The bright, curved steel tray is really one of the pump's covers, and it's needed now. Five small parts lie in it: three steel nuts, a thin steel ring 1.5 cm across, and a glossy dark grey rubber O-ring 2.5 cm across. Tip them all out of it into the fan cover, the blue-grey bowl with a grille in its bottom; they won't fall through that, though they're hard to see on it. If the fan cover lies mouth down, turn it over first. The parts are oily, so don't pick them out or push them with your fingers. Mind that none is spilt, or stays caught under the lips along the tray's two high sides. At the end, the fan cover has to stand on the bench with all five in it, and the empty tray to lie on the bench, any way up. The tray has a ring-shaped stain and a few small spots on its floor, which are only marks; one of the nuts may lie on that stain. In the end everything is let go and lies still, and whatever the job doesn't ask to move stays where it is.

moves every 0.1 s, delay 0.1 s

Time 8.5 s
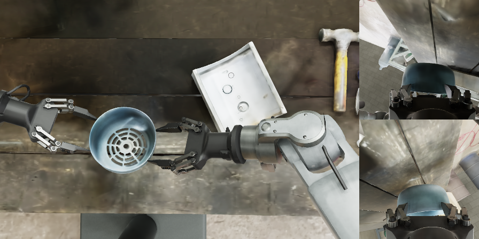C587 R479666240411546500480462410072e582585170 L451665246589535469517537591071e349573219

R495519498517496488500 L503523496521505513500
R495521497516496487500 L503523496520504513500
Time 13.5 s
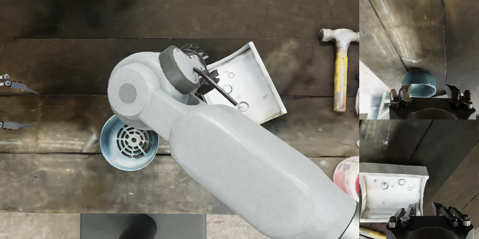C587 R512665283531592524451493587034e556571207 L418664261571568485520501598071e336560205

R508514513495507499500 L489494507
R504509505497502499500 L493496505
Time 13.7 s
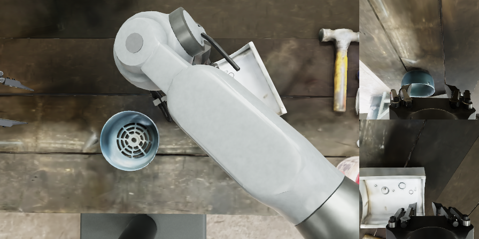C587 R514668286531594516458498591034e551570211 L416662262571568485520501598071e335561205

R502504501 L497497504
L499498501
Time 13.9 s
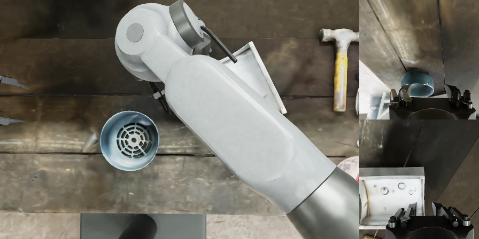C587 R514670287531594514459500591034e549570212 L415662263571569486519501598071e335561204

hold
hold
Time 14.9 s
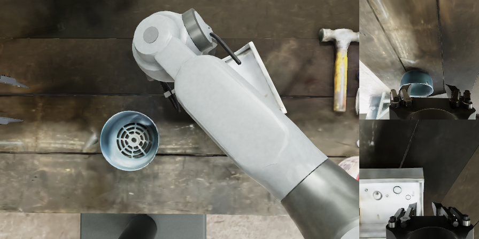C587 R517683289530594515458499591034e548574214 L414661263572568486519500598071e334560204

R509527504
R507523502
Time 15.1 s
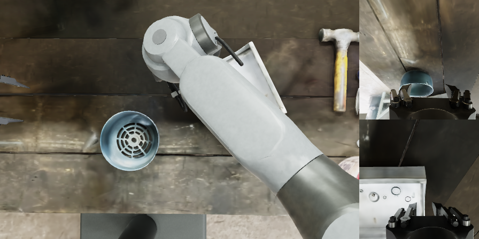C587 R520689290531594515458500591034e547576214 L414661263572568486519500598071e334560204

R503512501500500500466
R501504500500500500466
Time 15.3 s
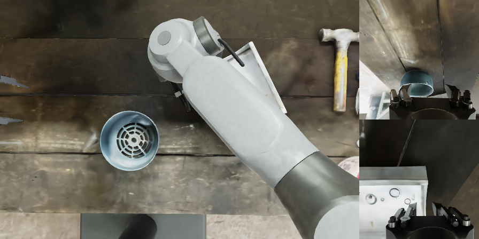C587 R521693290531594514458500591029e547578215 L414661263572568486519500598071e334560204

R500500501500500500476
R500500501500500500495
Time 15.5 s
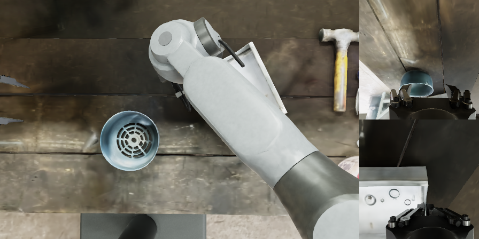C587 R521693290531594514458500591004e547579215 L414661263572568486519500598071e334560204

hold
hold
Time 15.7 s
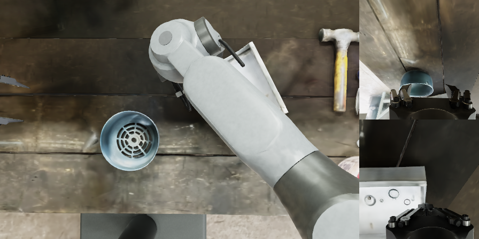C587 R521693290531594514458500591002e547578215 L414661263572568486519500598071e334560204

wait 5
R498489500
R497478499
R483464497502495501498
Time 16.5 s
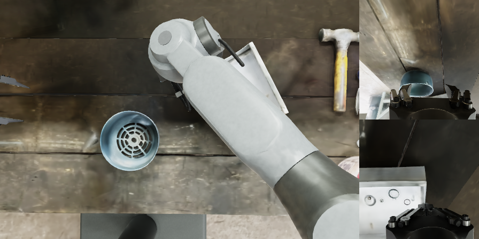C587 R521692290531594514458501591002e547577215 L414661263572568486519500598071e334560204

R469457495503492502498
R454454490505489503498e500467492
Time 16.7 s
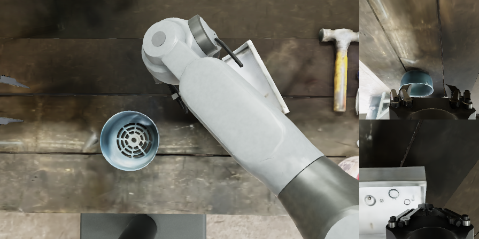C587 R517686289530594516455500589002e548574214 L414661263572568486519500598071e334560204

R446455488507487504498e500467491
R442459485508484505498
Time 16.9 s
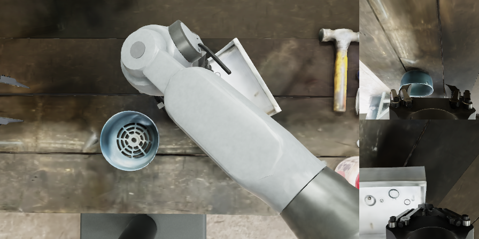C587 R508677287527594521448495585002e548568212 L414661263572568486519500598071e334560204

R440463483508484506498
R440465482509484508498
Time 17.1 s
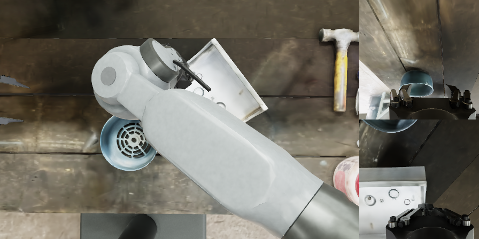C587 R496670284521593529439489579002e548564211 L414661263572568486519500598071e334560204

R440465481510484510498
R441467479511485512498
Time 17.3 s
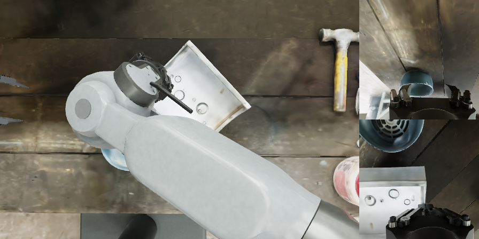C587 R484664281512592537432481570002e549562209 L414661263572568486519500598071e334560204

R442469478511485513498
R446472477510485514498
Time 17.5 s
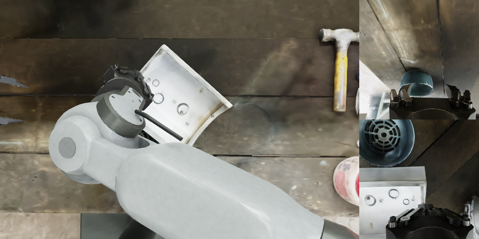C587 R472659277500590544427470561002e551561207 L414661263572568486519500598071e334560204

R450473477510485515498
R454476478509486516498
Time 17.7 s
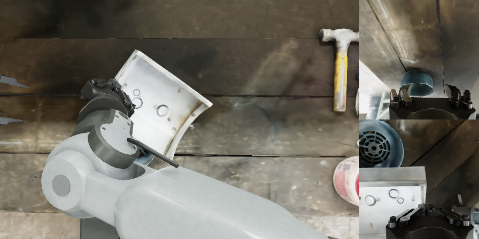C587 R461654273486585550424458550002e554562205 L414661263572568486519500598071e334560204

R456478477508487516498
R460480479507487516498
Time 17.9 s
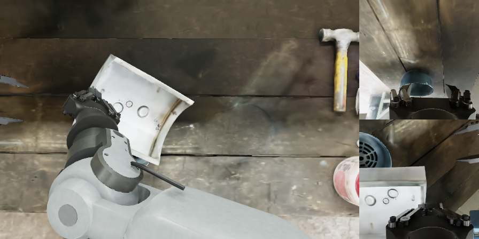C587 R451649269472580553425447539002e558564203 L414661263572568486519500598071e334560204

R461480479506487516498
R469483482505490515498
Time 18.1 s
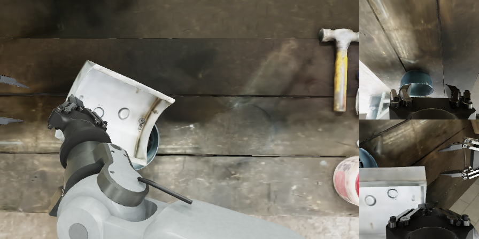C587 R442646265458573554427437529002e561568201 L414661263572568486519500598071e334560204

R473485485504491514498
R482490489503494510498
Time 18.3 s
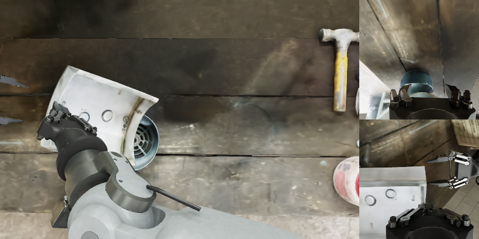C587 R435643261447567552432430521002e563571199 L414661263572568486519500598071e334560204

R488492494502496507498
R493493497501498504498
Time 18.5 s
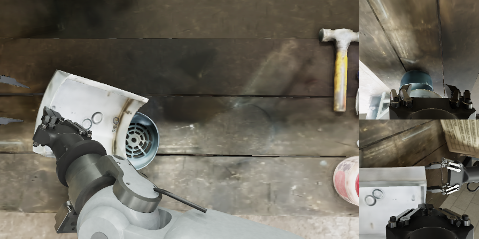C587 R432642259441563551436425518002e564573199 L414661263572568486519500598071e334560204

R497494500
R499494502
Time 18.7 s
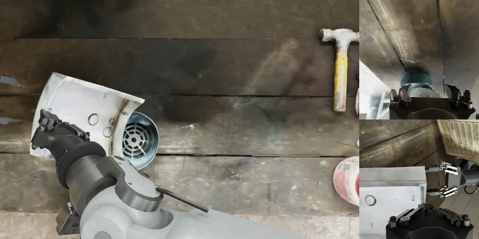C587 R431642259440562550437424517002e565574198 L414661263572568486519500598071e334560204

R499494501
R499494501
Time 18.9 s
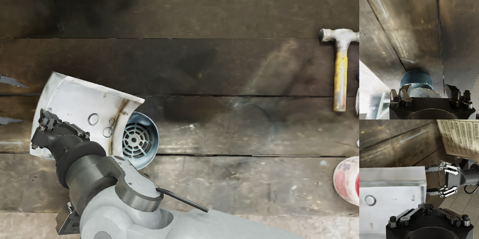C587 R431642259440562550437424517002e565574198 L414661263572568486519500598071e334560204

R499494501
R499495501
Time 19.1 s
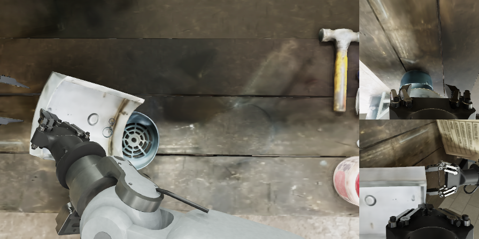C587 R431641259439561550437424517002e565574198 L414661263572568486519500598071e334560204

R499497501
hold
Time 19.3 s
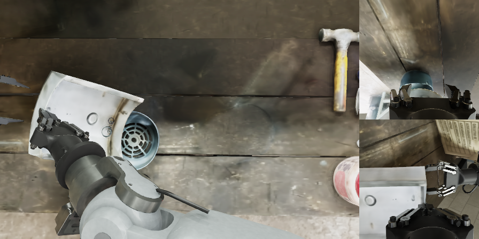C587 R431641259439561551437424516002e565574198 L414661263572568486519500598071e334560204

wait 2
R504496499501500505498
R508492497502500509498
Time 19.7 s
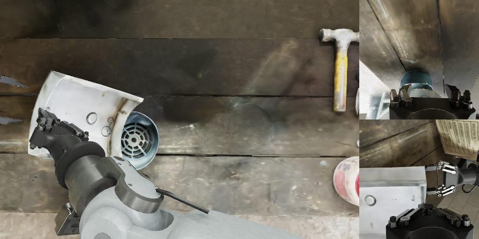C587 R431640259438560551439423516002e566574197 L414661263572568486519500598071e334560204

R517493495503501514498
R522492492503501518498
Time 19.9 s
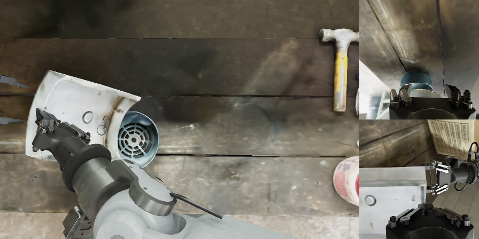C587 R432637258433552552445417512002e570577193 L414661263572568486519500598071e334560204

R530495490502501522498
R535496490503501524498
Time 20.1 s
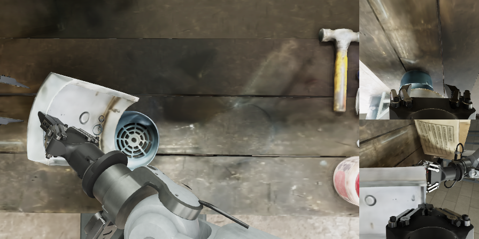C587 R435633256425540553458410508002e576582184 L414661263572568486519500598071e334560204

R542502492503502524498
R545506492502503524498
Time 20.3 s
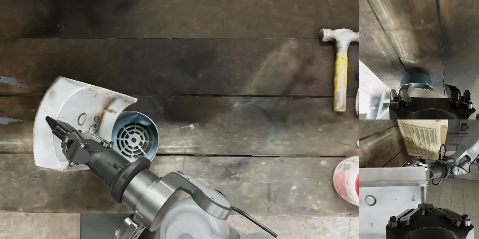C587 R440630254419523554475403503002e581587173 L414661263572568486519500598071e334560204

R545509494501503522498
R542509493501502521498
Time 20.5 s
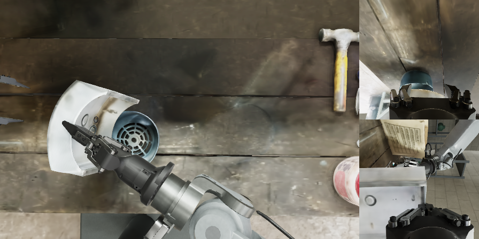C587 R448629252417506555492400499002e584590164 L414661263572568486519500598071e334560204

R535507494501501518498
R529507494501501515498
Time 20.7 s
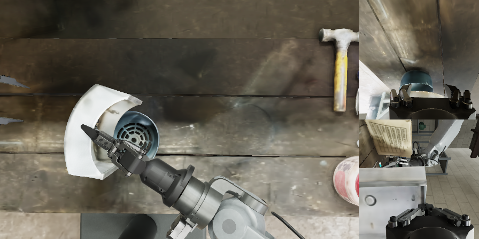C587 R456628250417492556507400496002e584592161 L414661263572568486519500598071e334560204

R525505494501500513498
R522505493501499513498
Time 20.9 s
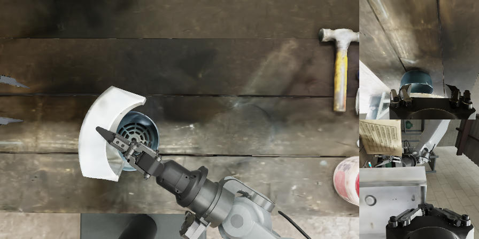C587 R462628249419482556518402494002e584593160 L414661263572568486519500598071e334560204

R521505494501500513498
R520506494501500514498
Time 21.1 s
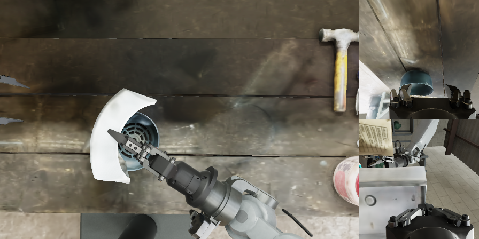C587 R467627248421472555527404491002e584594162 L414661263572568486519500598071e334560204

R519507493501499514498
R518509493501499513498
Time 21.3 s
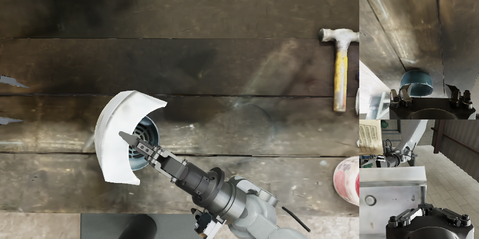C587 R472627247425463555537408489002e583596165 L414661263572568486519500598071e334560204

R518510493501499513498
R518510493502499513498
